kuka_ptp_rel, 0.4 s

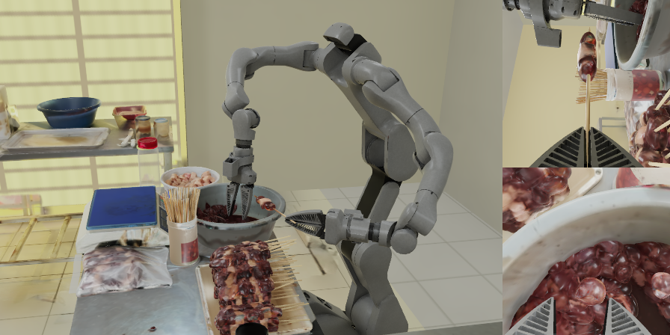R joints 43 -4 -114 -78 147 -44 -45, 456 114 127, 13 11 -99, 64 -77 0, 48. L joints 82 50 -27 -67 90 -65 63, 384 404 225, 77 -64 -1, -1 0 -100, 2. Camera 968 1692 905, -32 -88 -34, -94 34 0

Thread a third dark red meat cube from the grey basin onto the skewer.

R: PTP_REL {A1 -0.95, A2 0.39, A3 -0.68, A4 1.32, A5 -1.54, A6 0.04, A7 1.47}
R: GRIP(49.4)
L: GRIP(0.0)
